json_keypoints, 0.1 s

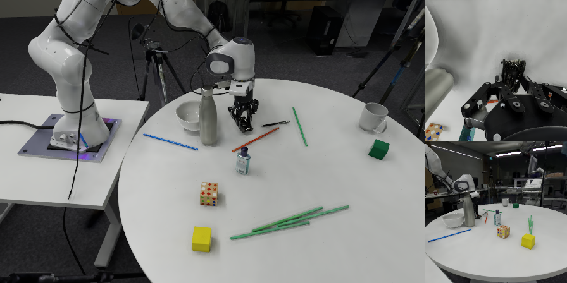R 615 121 26, 8 -12 -99, 87 50 1, 44. Camera 554 -742 736, -6 72 -69, 100 8 0
{"arm": {"points": [605.3, 134.8, 144.8, 587.3, 104.9, 25.6, 643.1, 136.8, 26.5]}}

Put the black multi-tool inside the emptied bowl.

{"arm": {"points": [591.3, 140.4, 209.1, 589.6, 119.3, 90.4, 610.4, 131.3, 90.4]}}
